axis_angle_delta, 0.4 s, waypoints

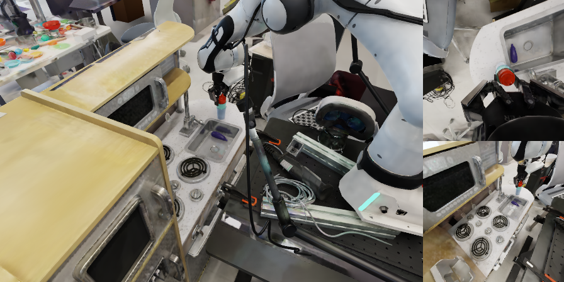R 609 -340 93, -3 0 -100, 26 96 -1, 47. Camera 186 539 769, 34 -64 -69, -88 -47 0

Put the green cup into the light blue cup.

position: 0.7 -0.3 -0.4; rotation: 0.07 -0.97 -0.24 1.0; gripper: 0.7
